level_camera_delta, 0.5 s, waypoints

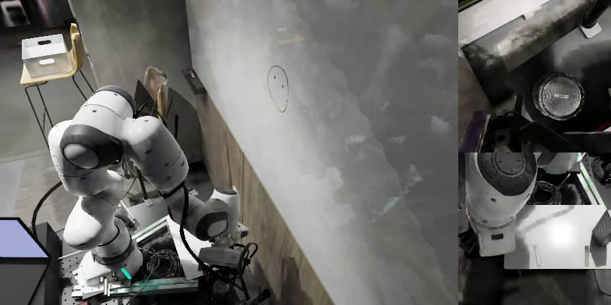R -30 1019 469, -6 91 -40, -99 0 15, 89. Camera 1107, 0 67 74, 100 0 0

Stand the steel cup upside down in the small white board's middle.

R504514498498500501500
